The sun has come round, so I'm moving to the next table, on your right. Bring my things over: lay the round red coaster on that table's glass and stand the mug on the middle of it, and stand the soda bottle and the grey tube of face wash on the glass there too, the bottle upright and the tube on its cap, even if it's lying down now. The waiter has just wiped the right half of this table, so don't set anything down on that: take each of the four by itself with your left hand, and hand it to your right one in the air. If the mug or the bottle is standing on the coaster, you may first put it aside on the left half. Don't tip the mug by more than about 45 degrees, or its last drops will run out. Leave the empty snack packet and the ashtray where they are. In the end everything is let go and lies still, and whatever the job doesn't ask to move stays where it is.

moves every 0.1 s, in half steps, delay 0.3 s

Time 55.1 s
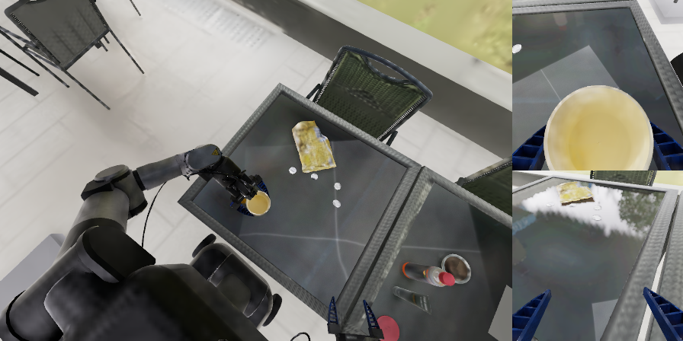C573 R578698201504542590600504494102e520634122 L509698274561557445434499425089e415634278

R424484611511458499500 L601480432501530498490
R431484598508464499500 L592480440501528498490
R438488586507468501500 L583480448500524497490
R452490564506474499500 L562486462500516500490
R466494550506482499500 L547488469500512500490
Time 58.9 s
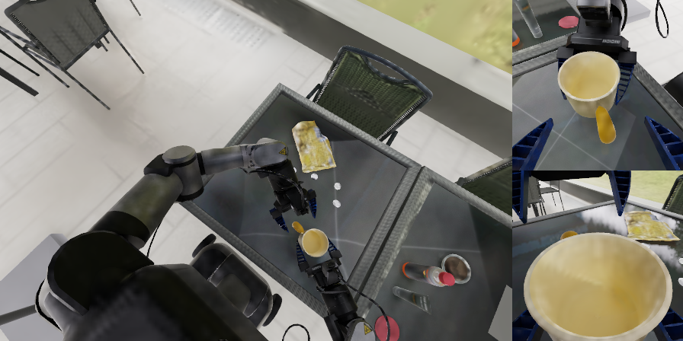C573 R553700246473531591596500529089e532645139 L540682260539556427412500453101e453626289

R595504401500546500490 L472488501498488499500e447492507
R594504399499544502490e471480472 L489500501e481490505
R594504399499544502490e478482476 L496504499
R596506397498544499490
R594506399500546500490
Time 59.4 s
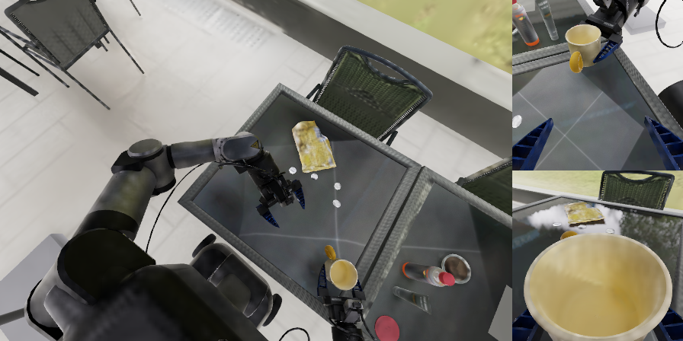C573 R576701221510531595599500489089e520640130 L531674264549553431418500442101e435625292

R596504400500546500490
R598504401500544500490
R598504401500544500490e505498497
R598504407500544500490e513502500
R594506409498542499490
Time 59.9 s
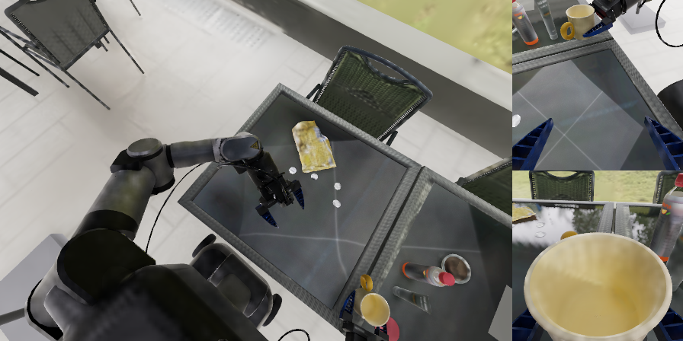C573 R600702195546531583588500452089e515639128 L531674264549553431418500442101e435624292

R581518426500534500490
R563534445501526498490
R539542472501516498490
R521542489503508500490
R512524501
